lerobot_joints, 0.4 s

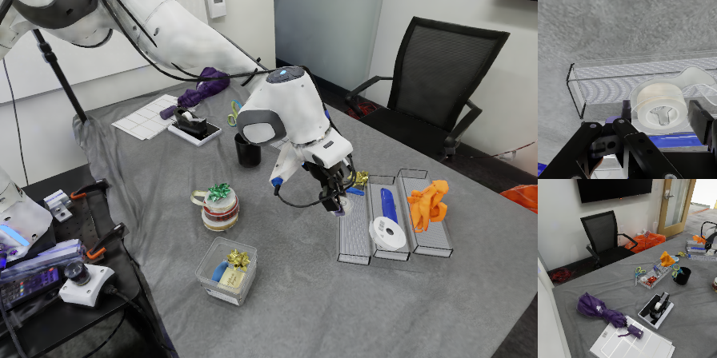R joints -1 58 -35 -88 44 156 -3, 661 -428 97, 26 -30 -92, 79 61 2, 57. Camera 255 -730 624, 41 62 -67, 81 -58 -4
{"j1.pos": -1.4, "j2.pos": 57.7, "j3.pos": -35.0, "j4.pos": -88.0, "j5.pos": 44.2, "j6.pos": 156.3, "j7.pos": -3.1, "grip.pos": 64}

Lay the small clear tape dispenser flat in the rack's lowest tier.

{"j1.pos": 0.5, "j2.pos": 68.2, "j3.pos": -43.0, "j4.pos": -75.8, "j5.pos": 41.0, "j6.pos": 149.4, "j7.pos": 18.1, "grip.pos": 19}
